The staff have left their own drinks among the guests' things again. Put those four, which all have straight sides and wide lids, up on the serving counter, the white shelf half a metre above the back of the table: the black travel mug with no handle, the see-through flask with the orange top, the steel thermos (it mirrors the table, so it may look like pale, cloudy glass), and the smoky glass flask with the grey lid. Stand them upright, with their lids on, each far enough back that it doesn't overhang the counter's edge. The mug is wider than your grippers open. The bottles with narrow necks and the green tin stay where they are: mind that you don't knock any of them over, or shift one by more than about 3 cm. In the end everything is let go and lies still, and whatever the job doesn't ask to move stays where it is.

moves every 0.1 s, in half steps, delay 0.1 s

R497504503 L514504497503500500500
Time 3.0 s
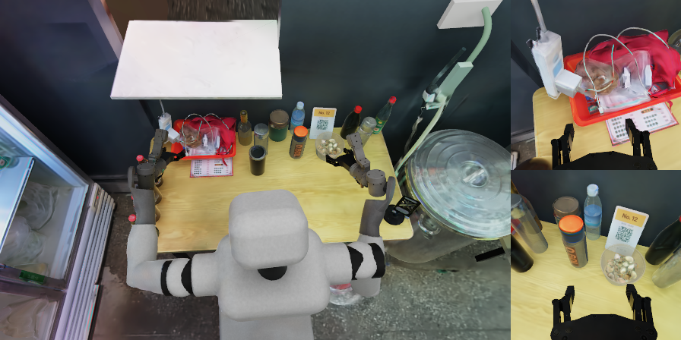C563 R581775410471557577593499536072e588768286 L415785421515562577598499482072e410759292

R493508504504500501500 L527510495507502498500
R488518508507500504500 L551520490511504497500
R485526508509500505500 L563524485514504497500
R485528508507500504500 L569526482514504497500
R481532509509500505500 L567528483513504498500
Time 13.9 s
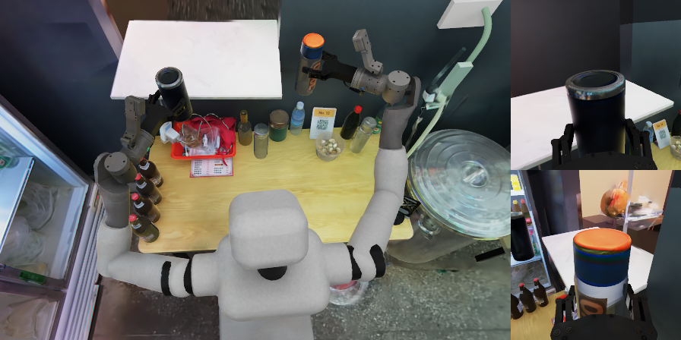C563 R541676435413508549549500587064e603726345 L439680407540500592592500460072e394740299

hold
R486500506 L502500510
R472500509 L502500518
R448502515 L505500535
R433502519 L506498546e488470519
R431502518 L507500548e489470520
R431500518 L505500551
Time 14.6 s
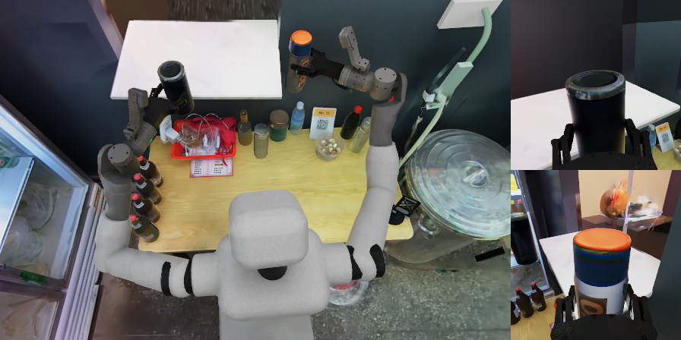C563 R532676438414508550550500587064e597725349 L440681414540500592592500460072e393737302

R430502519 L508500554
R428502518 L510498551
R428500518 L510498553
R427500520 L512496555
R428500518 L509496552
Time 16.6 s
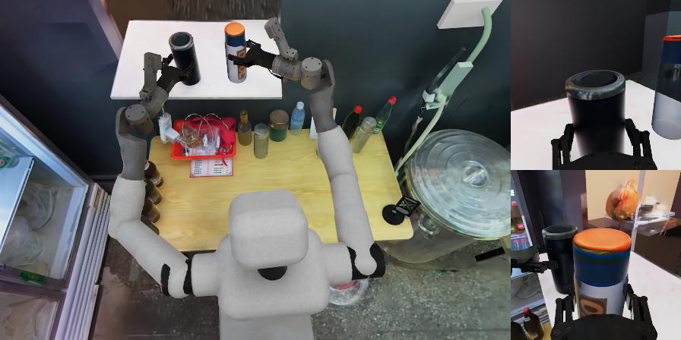C563 R485680453413508549549501587064e568719359 L443685449539500592592500461072e402730323

R500514500 L506512500
R499514499 L506510500
R499508499501500499514 L507506498500502500514
R499504499501500499510 L506502497
R499502499500500500508 L506498497
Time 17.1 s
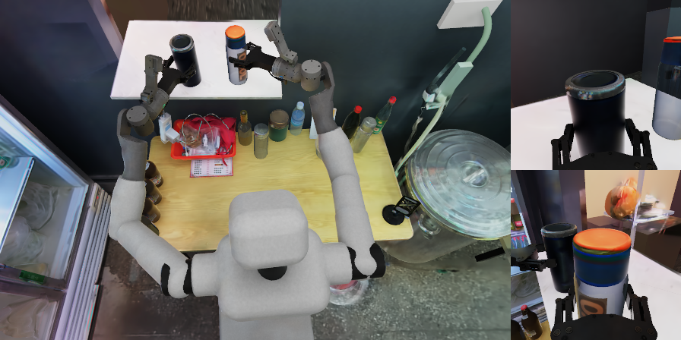C563 R485683453413508549549500587068e569720359 L443687449539500592592500461072e402731323

L504502498
L504502498
L504502498
L504502498
L504502498
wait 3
R512500492 L495502487
R525500485 L489502473
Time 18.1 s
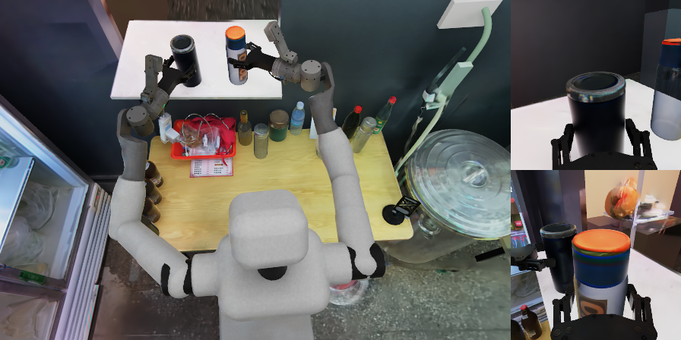C563 R485683453413509549549500587072e570721358 L443687448540499592592500460073e401731322

R547500476 L476502453
R561500467 L468502440
R565502468 L465502438
R565504468 L474514437
R565506465 L478524439
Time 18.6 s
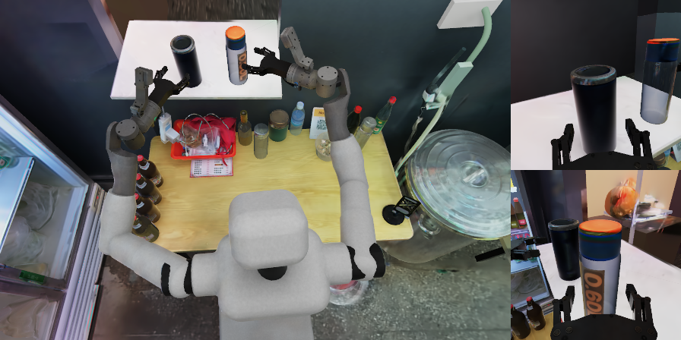C563 R498683446413508549549500587072e579727355 L438687435541499591591500459073e395733311

R565506468 L482530440
R565510471500504500500 L497544456499496501500
R568514471 L515560473
R565516471500504500500 L526568478e511536464
R566520474501506499500 L529568489497496500500e516538477
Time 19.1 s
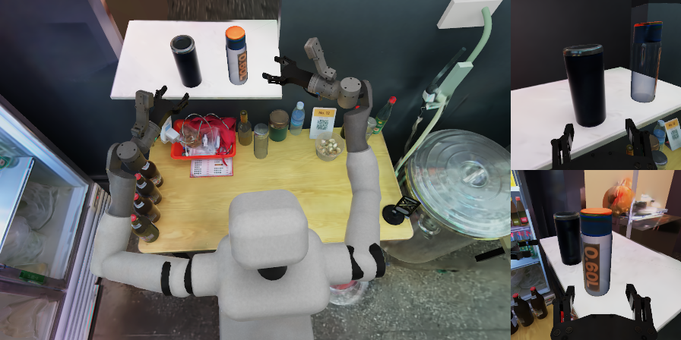C563 R516685437414508551551500586072e591734347 L439698423540500592592501460073e392738297

R564524472501506499500 L534566499
R566526474499506499500 L540564501
R564530478499506499500 L538566503497498500500
R564532478500508500500 L538568503
R563534479500508500500 L538566503497498500500
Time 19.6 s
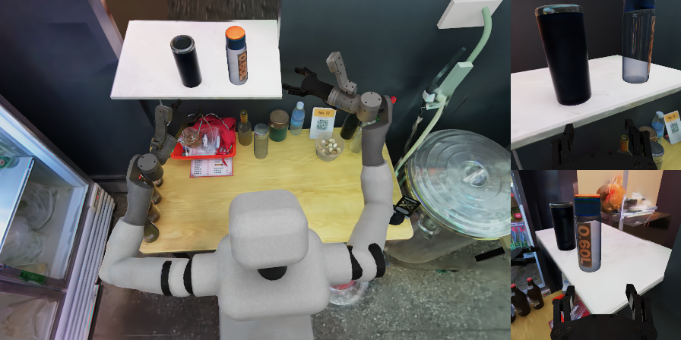C563 R530690431417508555555500583072e600739339 L447712423537501593593501463073e396745294

R562538484500510500500 L537568502
R562542484500510500500 L540566501499498499500
R559544484499510499500 L538566503497496500500
R558548488499512499500 L540566501
R556550490500512500500 L540566501
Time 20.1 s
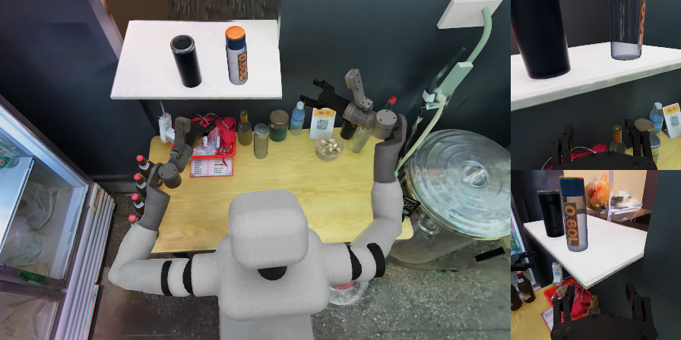C563 R545699427422508562563500578072e606746326 L457727424535502593593501465073e401751292

R555552491499512501500 L535570503497498500500
R554556495497514500500 L535570503
R552558497499514499500 L535568503496496499500
R549558497499514499500 L535570503e535530497
R547560500500514500500 L537568502
